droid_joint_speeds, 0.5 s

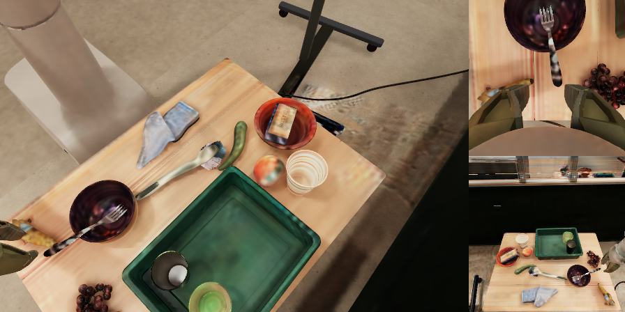R joints -37 49 48 67 -16 78 -81, 486 -329 170, -2 31 -95, 100 -5 -4, 77. Camera 833 -151 719, -31 34 -89, 74 67 0

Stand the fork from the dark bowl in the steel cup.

[0.00, 0.12, 0.04, -0.08, 0.01, 0.02, -0.31, 0.52]
